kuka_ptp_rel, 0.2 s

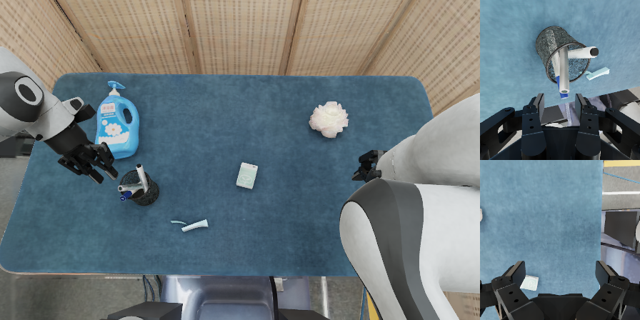R joints 0 -42 0 -153 0 113 45, 335 -253 318, 3 0 -100, -100 1 -3, 85. L joints 15 9 4 -125 -15 102 -23, 407 330 175, -40 -39 -83, 15 -92 36, 40. Camera 201 -21 832, 37 1 -93, 5 -100 1

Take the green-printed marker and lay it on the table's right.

L: PTP_REL {A1 -0.07, A2 -0.07, A3 0.00, A4 0.02, A5 0.16, A6 -0.08, A7 -0.01}
L: GRIP(39.7)
